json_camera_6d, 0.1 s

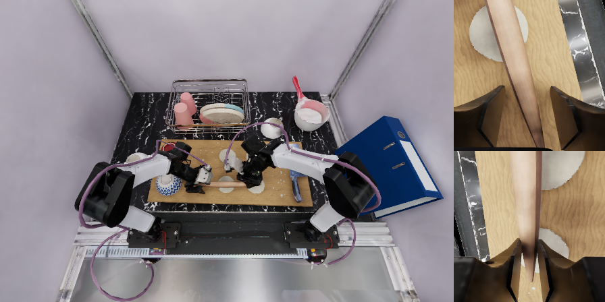R 89 137 842, -44 56 70, 2 -77 63, 20. L -91 149 858, 75 48 46, -27 85 -45, 56. Camera 854, -1 -51 -86
{"right": {"position": [0.089, 0.137, 0.842], "rotation": [-0.899, -0.291, -0.326, 0.020, -0.773, 0.634], "gripper": 0.020}, "left": {"position": [-0.091, 0.149, 0.858], "rotation": [0.603, -0.211, -0.770, -0.273, 0.852, -0.447], "gripper": 0.056}}

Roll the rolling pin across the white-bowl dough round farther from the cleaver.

{"right": {"position": [0.089, 0.154, 0.848], "rotation": [-0.899, -0.297, -0.322, 0.011, -0.751, 0.661], "gripper": 0.008}, "left": {"position": [-0.089, 0.153, 0.852], "rotation": [0.586, -0.221, -0.780, -0.286, 0.844, -0.453], "gripper": 0.055}}
